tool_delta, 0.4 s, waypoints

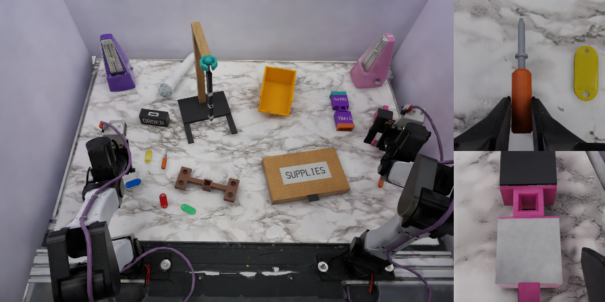R 514 860 567, 27 34 90, 95 2 -30, 84. L -294 871 481, -5 53 84, 100 0 6, 13. Camera 936, 1 87 50, 100 -1 0

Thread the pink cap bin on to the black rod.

R500502504500500498501 L500500500500500500488
